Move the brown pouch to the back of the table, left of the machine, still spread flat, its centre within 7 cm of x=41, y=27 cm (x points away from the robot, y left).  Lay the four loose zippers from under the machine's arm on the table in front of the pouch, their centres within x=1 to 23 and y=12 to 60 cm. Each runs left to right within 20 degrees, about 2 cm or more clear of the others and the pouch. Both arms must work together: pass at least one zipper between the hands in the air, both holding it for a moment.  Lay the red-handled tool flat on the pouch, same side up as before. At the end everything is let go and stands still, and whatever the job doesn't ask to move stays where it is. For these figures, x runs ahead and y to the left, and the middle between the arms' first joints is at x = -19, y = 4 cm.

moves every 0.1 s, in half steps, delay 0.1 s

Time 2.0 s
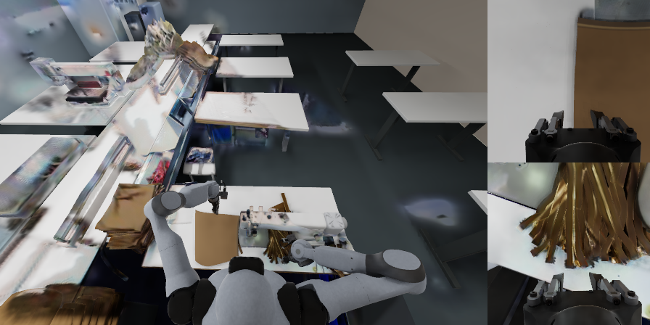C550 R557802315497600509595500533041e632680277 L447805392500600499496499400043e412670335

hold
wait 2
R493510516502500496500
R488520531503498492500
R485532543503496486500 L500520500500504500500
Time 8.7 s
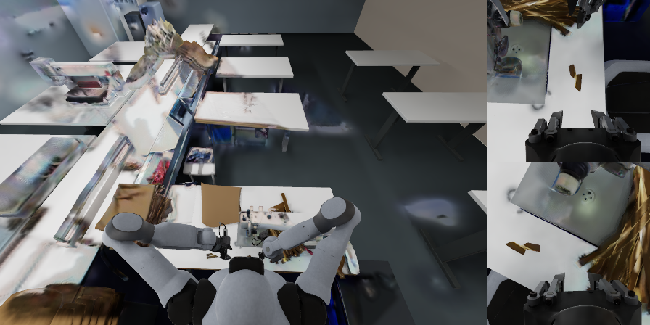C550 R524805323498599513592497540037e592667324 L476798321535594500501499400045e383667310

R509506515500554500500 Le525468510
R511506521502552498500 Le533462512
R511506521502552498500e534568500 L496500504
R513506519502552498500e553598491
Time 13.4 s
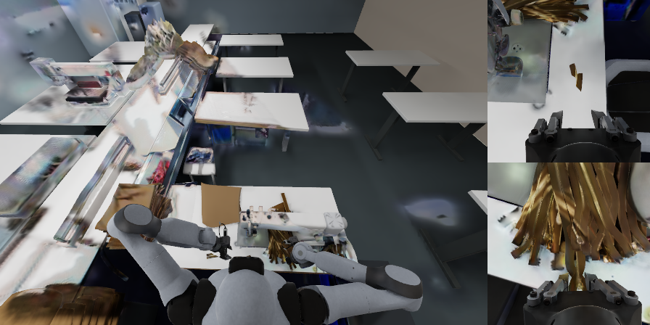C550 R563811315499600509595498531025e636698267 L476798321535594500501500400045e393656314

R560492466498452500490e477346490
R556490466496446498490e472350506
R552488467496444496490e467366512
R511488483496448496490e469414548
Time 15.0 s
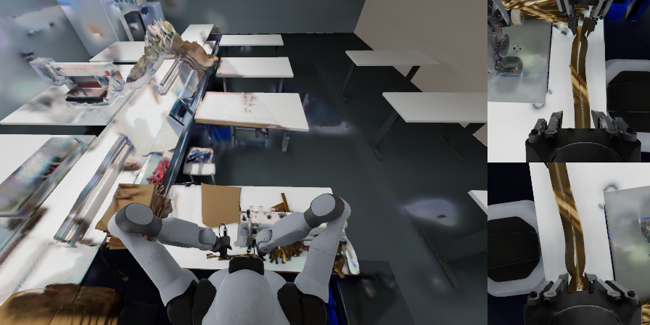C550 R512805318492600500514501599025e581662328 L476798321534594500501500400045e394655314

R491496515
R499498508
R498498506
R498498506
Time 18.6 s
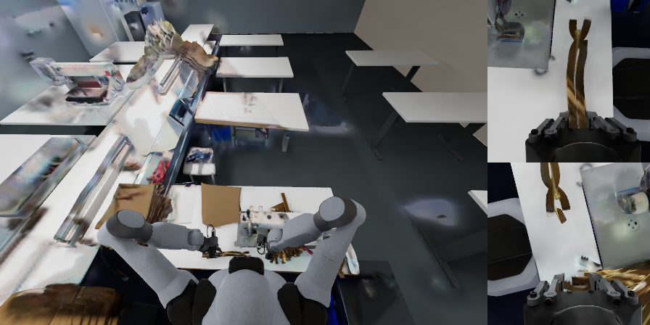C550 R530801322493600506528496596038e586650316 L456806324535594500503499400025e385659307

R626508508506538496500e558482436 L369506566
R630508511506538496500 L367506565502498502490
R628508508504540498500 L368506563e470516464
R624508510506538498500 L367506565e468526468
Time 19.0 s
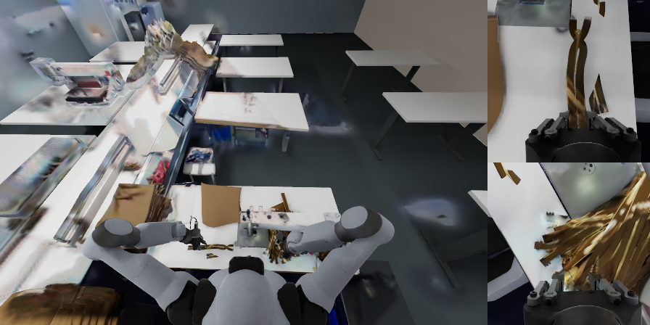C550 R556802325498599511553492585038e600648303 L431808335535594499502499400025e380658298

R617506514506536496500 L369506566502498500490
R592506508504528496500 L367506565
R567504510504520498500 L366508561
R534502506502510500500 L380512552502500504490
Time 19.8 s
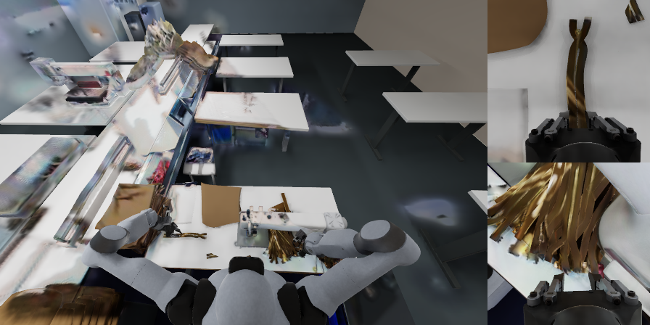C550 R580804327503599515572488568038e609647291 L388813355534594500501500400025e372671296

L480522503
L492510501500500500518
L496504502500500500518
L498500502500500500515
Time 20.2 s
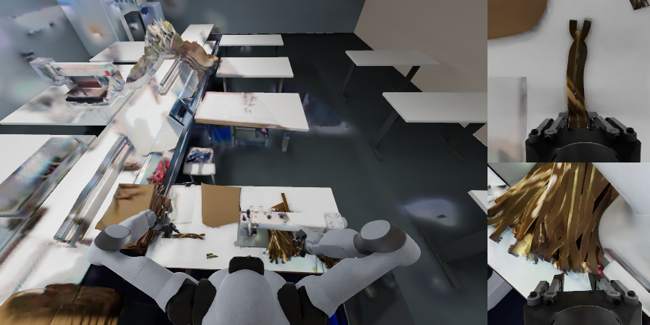C550 R580804327503599515572488568038e609647290 L385817355534594500501500400032e371675298

hold
hold
hold
R490514505
R481526509
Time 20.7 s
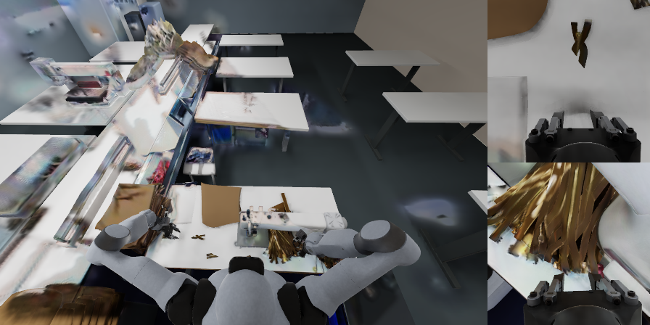C550 R580804328503599515572487568038e609648291 L385817355534594500501500400042e371675298

R482536507
R488538503
R494530500
R496520498
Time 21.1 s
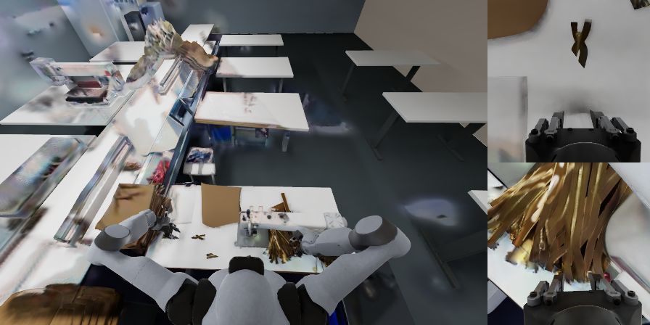C550 R577811329503599515572487568038e610654297 L385817355534594500501500400042e371675298

R498510500500500500462
R498504500500500500462
R500500502500500500474
R500500500500500500474
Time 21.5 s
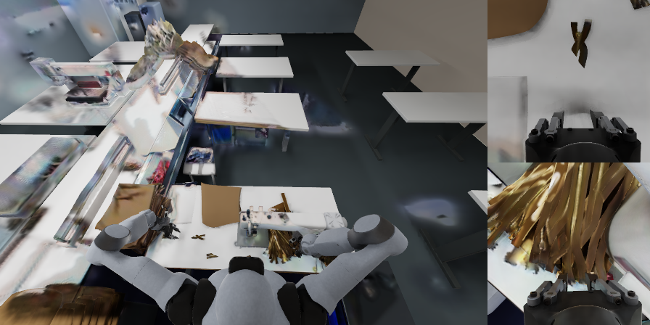C550 R577813329503599515572487568027e611656299 L385817355534594500501500400042e371675298

R498500500500500500474
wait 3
R503486492 L504478498
R505472486 L510458499
R516472471498496502490 L530454494
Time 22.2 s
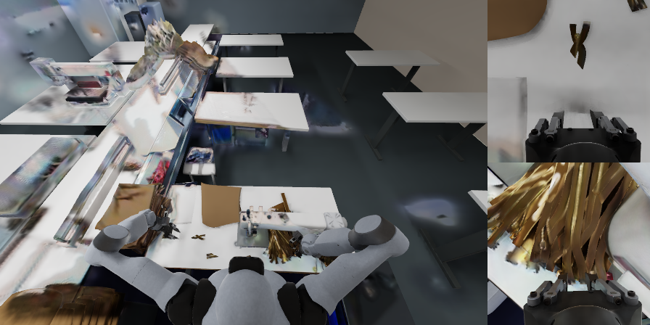C550 R577811328503599515572488568027e611654297 L385814355534594500501499400042e371673297

R523478457496492504490 L547462483
R534486436491488507490 L578472469500504498500
R539490422489484509490 L601480459500506498500
R526494434492482505490e498478464 L620482448500508500500e500476474
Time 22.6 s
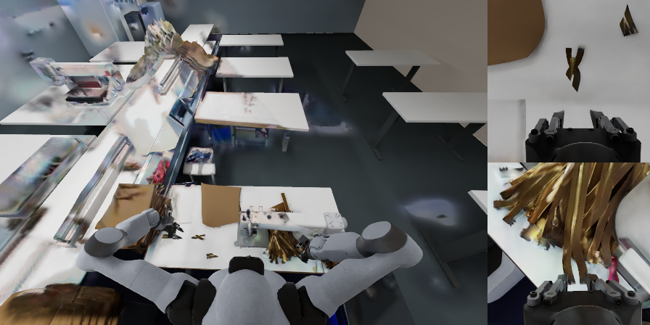C550 R582807318497599511566494575027e610648289 L396807351534594500501500400042e372667292

R505494450494480506490e497486480 L626482444500508500500e500482476
R461496477496474506490 L634480445500506496500
R438498496498468504490 L630480444498506498500
R405500512500462506490 L630478446500508500500
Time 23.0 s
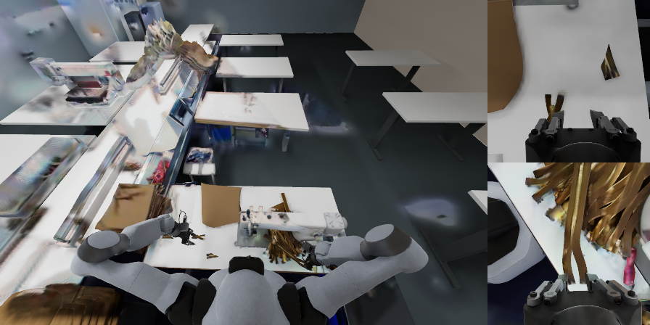C550 R579806310492599506552499585027e609646287 L421804341534594499498500400042e372663289

R393500519500460504490 L630480444500510498500e503502510
R384500524502458504490 L628482438498508498500e501512518
R382500524502458504490e480532567 L630482442498506498500
R378498520502464504490e469532572 L624482444500508498500
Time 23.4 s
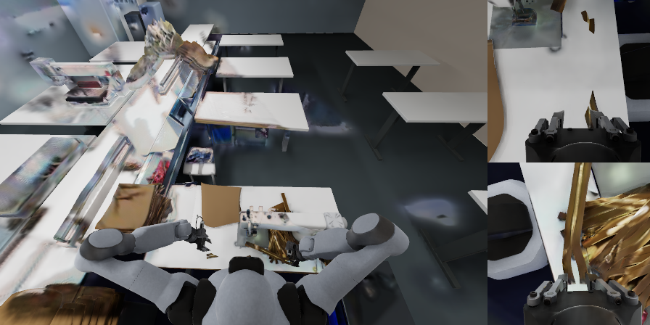C550 R558806314488599503526500597027e605649299 L446801331534594498495500400042e374663292

R376496520502468504490 L618484446500510500500
R375496518500474502490 L589488454498508500500
R372496520500478502490 L567492464500508500500e527502544
R375496518502480502490 L531496482
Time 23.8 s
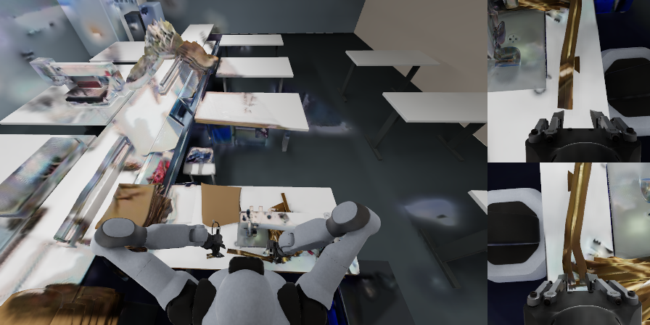C550 R533805317486599501506500600027e594654315 L466798322534594496491500400042e379663303

R381494516502484502490e398506559 L511498489
R407496512500488502490e413498540
R433496514502492500490 Le516482507
R467498508 Le516482507
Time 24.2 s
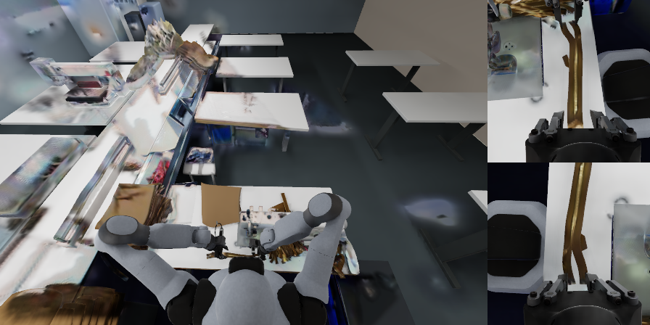C550 R512804319486599499496500600027e577656325 L469797321534594496489500401042e381663305

R488500503
hold
hold
hold
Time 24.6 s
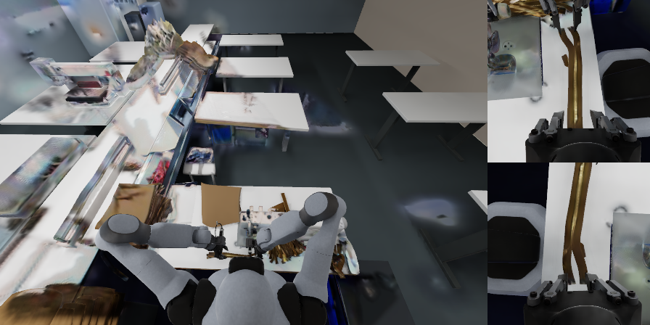C550 R510804320486599500495499600027e574656327 L469797320534594496489500401042e383662307

L510514501
L518530501500502500500
L520538499
L518540499
L512524499498500498460
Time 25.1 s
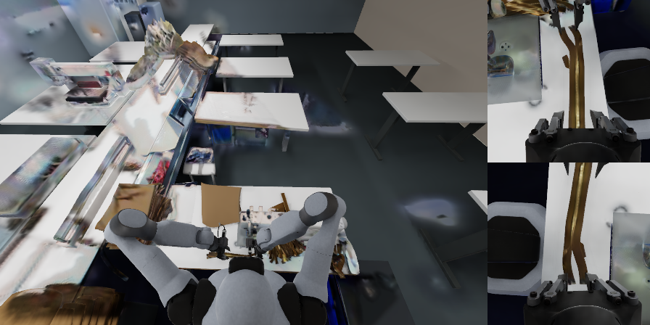C550 R510804320486599500495499600027e574656327 L472803321534594496488500401042e386665313

L504510498498500498460
L500502502500500500471e512490507
L500502500500500500476e512490507
L498500500500500500476
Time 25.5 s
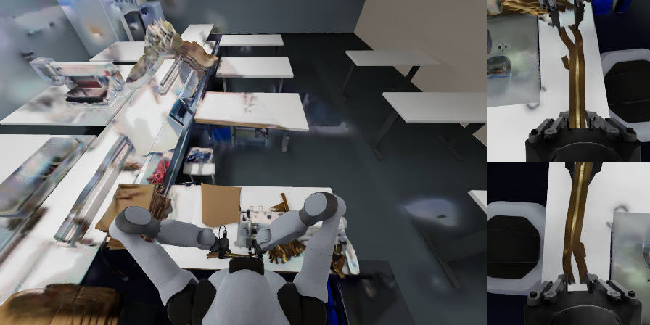C550 R510804320486599500495500600027e574656327 L473805321535594496488500401025e388666316

L500500500500500500476
hold
R500500502500500500514
R500500502500500500512
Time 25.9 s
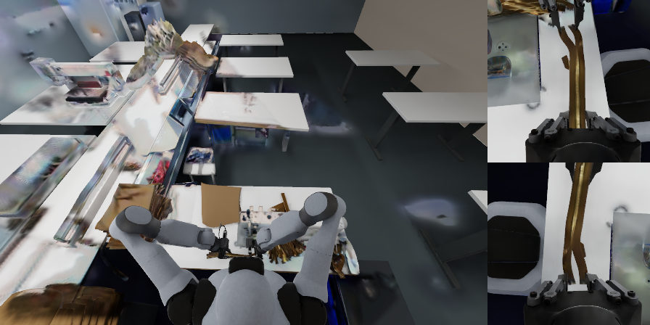C550 R510804320486599500495500600028e574656327 L473805321535594496488500401025e388666316

R500500502500500500510
hold
hold
hold
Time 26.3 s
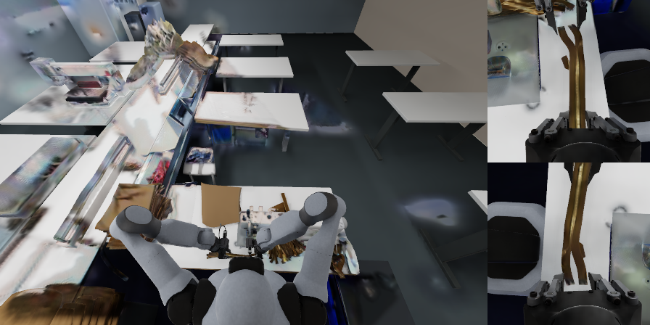C550 R509804320486599500495499600038e575656326 L473805321535594496488500401025e388665315

hold
R518486499 L476500502
R538472499500502500500 L452500503
R550478499500516500500 L413502510
R554490500500526498500 L389504517
R564500498500538496500e524478470 L372508528
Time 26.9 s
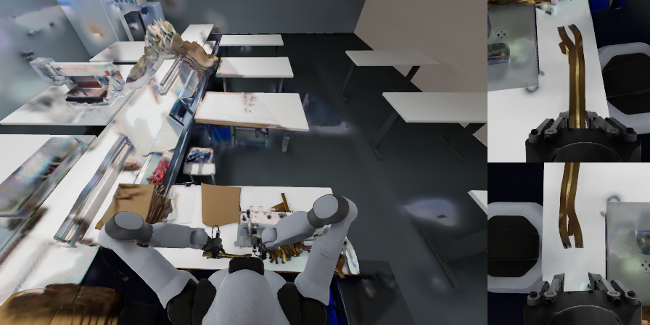C550 R517801321486599501502499600038e581652321 L461805321535594495486500401025e382663306

R572504501500546496500e524480470 L368510531e448504410
R580506501500550496500 L363510535e455508419
R580508499500554496500 L367510535
R578508497500554496500 L363510537
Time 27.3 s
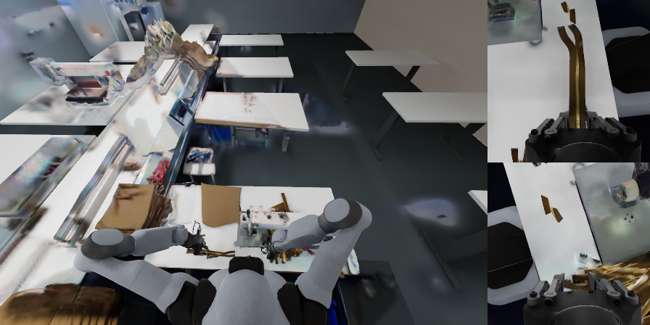C550 R531801322489599506536498593038e589650315 L435807326535593495487500401025e373663290

R578508499500554496500e544500465 L361510535500494504490
R578508501500554496500e545502463 L361510535500494504490
R580508501500554496500 L364510533e478526474
R578508501500554496500 L374516530e475536478
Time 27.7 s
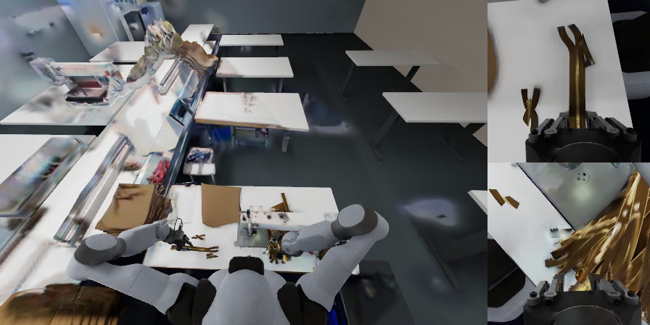C550 R547803323495599510570496572038e599651307 L409808333535594495488499401025e371663285

R578508501500554496500 L388518529
R576508503500552496500 L417530517
R574506505500550496500 L441542508
R558504506502538498500e537512462 L470534502
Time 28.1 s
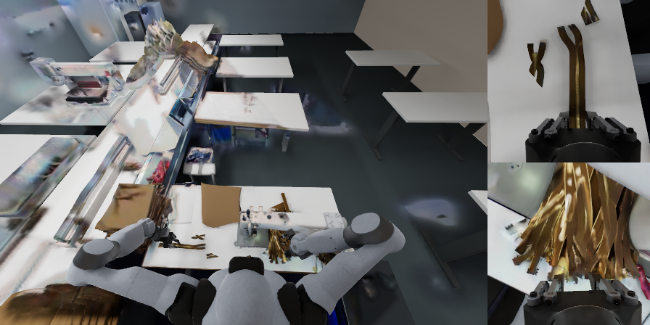C550 R563805324502599510591494540038e608653299 L389813337534594496489500401025e367670283

R544504505502528498500e530512468 L482522501
R522502501500516498500 L494510500500500500518
R506500502 L498506498500500500518
L500504498500500500515
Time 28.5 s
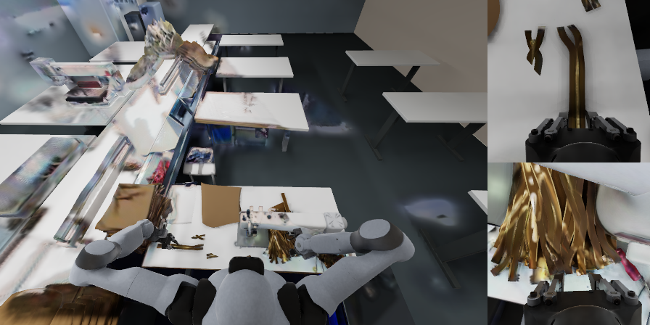C550 R570805325505599511597493524038e612654294 L386816338534594496489500401033e366674283

L502504498
L502502498
L500502498
hold
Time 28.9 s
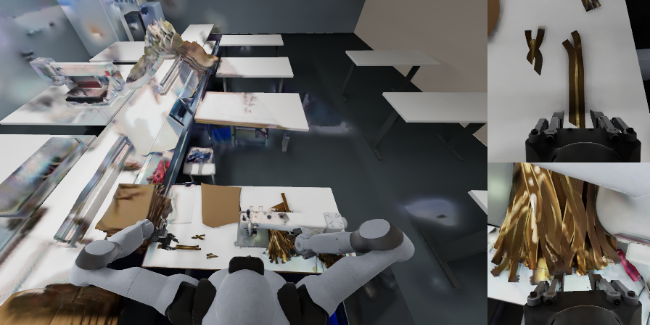C550 R570805325505599511597492524038e612655295 L386816338534594496489500401042e366674283

R499514508
R499528518
R501536516
R499538508
R500528502
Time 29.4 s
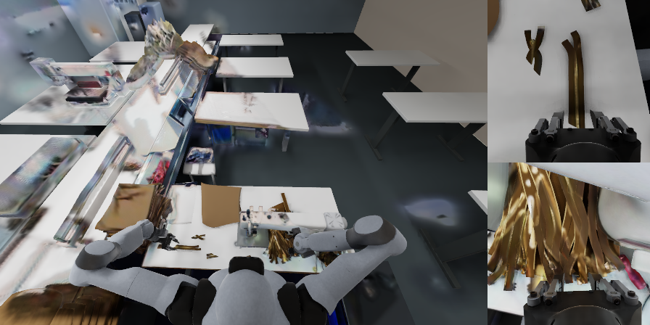C550 R570811328505599511597493524038e612659300 L386817338534594496489500401042e366674283

R500518500e508518507
R502508502500502500462e508510499
R500504500500502502462
R500500502500500502475
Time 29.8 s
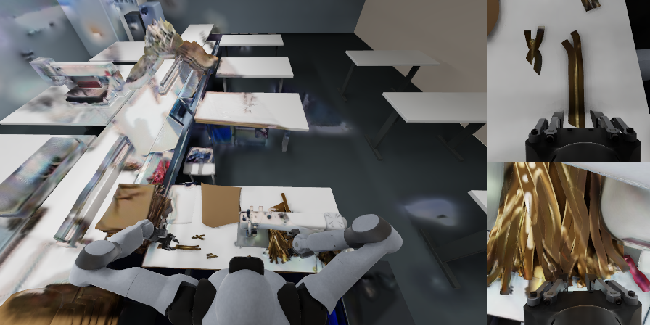C550 R570814328505599510597493523026e613662302 L386817337534594496489500401042e366674283

R500500500500500500476
R502500500500500500476
R502500500500500500476
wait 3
R504484496 L506480498
R509470491 L510462499
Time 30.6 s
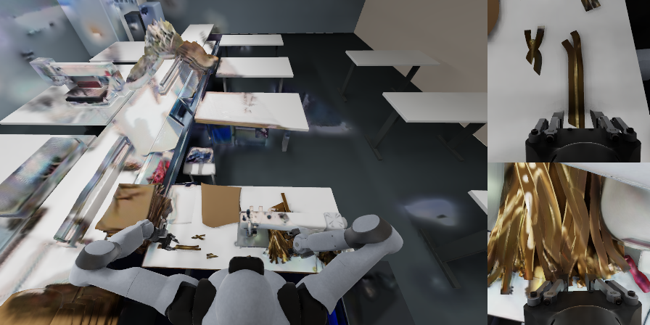C550 R570814328505599510597493523025e613662301 L386816337534594496490499401042e366673283

R513472479500492502490 L528454502
R520480469500484502490 L542458497500498500500
R535488452498474504490 L575470491500494498500
R544494443498466506490 L597478486500494500500
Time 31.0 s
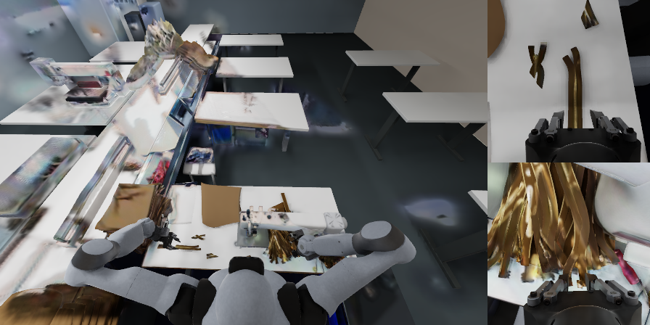C550 R574809323503599511594494533025e615656292 L392809337534594496492499400042e368666282

R546496437496466506490 L620480478500494498500
R542494439496466504490 L630478481500494498500e503488490
R519494457498466502490e492476475 L634478479500494498500e499500492
R496496470496468502490e493488491 L638476481502492496500
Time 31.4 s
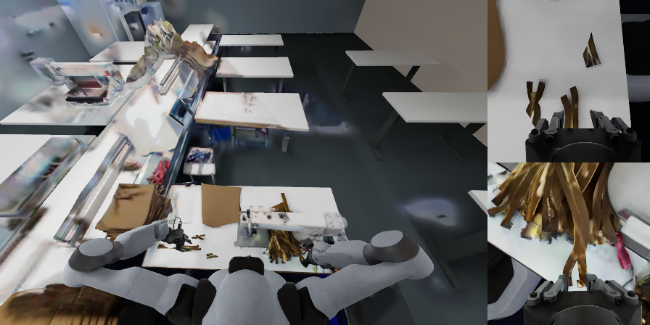C550 R582808312496600509582498557025e615650283 L414806333533594498499498400042e370663282

R459496489498468504490 L634478479502492496500
R438496502500466502490 L634480475500494498500
R407496512500462502490 L634480475500494498500
R391496519498458500490 L636478475500494496500e501536548
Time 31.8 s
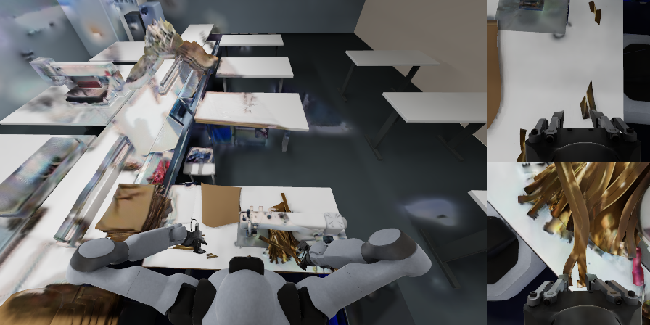C550 R574807311494600507566499575025e613650286 L440802329533594502507499400042e370666285

R380496522498458502490 L628480474500496496500e516522567
R380496522500458502490 L620482476500496498500
R381496518500462502490 L590488480
R379496516500466502490e403502600 L569490483500502498500e550478567
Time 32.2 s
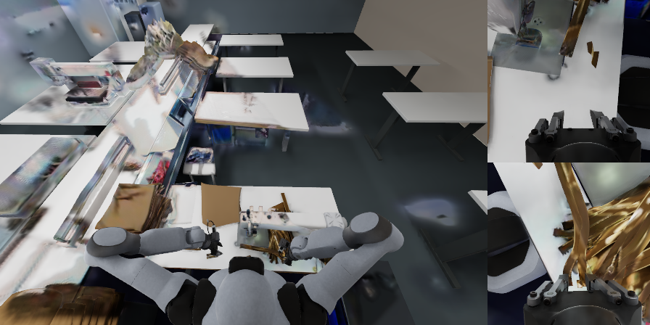C550 R551806315492600504542499591025e605654303 L463798326534594504513499401042e373669297

R377496518500472502490e388498593 L535494492e545464545
R375496518500476500490 L508498495
R379494514502480500490
R381494512502484502490 Le527470514
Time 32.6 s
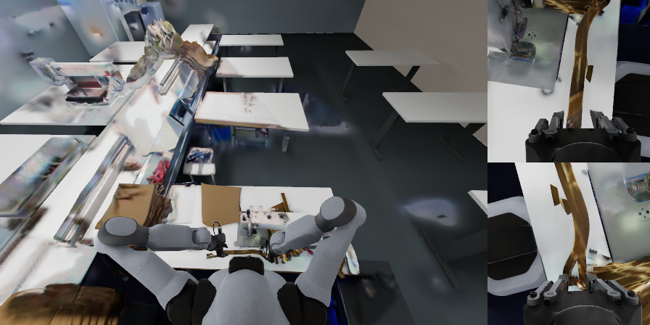C550 R527805318492600503525500597025e585655320 L470798324534594503513499401042e380665305

R409496508500488502490e424504533 Le535462516
R433496510500490502490e442502522
R466498504
R486500501
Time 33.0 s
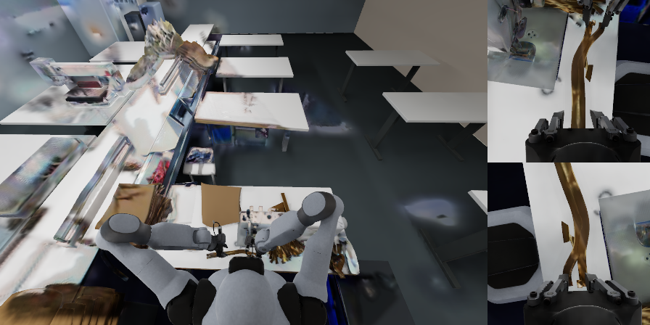C550 R511804320491600502518499598025e572656327 L470798324534594504512499401042e383662306

R498502498
R498502496
R498500496
R498500496
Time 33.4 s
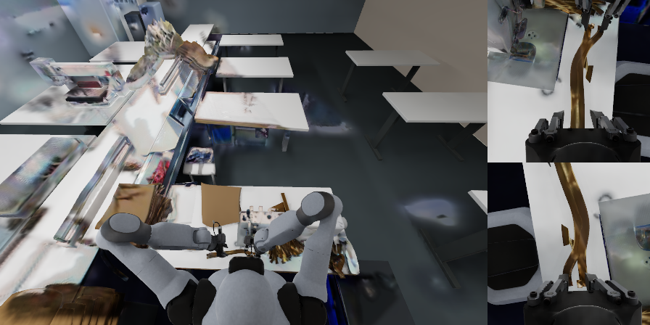C550 R510804321491600502518499598025e571656328 L470797324534594504512499401042e383661307

hold
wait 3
L510514499500498500500
L520528497500496502500
L522536493e536516555
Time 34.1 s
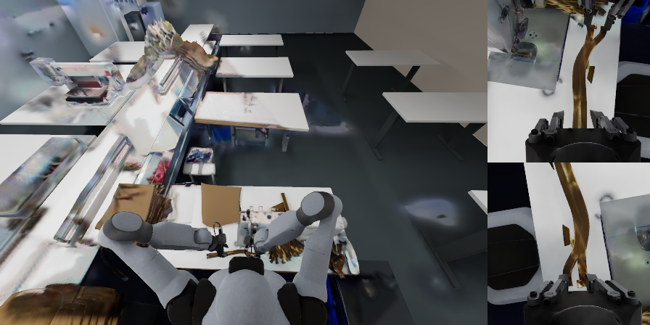C550 R510804320491600502517500598025e571656328 L471799324534594505514500401042e385662309

L520538495e537516551
L510524497498500500460
L504508498498500500460
L502500502500500500471
